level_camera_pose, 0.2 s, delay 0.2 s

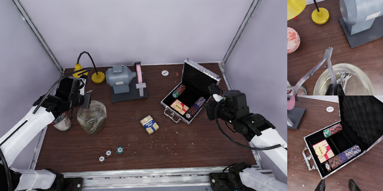R 286 669 395, -22 66 72, 96 0 29, 35. L -290 670 442, 7 77 63, 98 7 -20, 8. Camera 882, -2 83 56, 100 2 0
R572667349478566572596500529035 L427668361507577563598507480008

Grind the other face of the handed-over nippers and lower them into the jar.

R572667349478566572596500529036 L427668361507577563598507480000
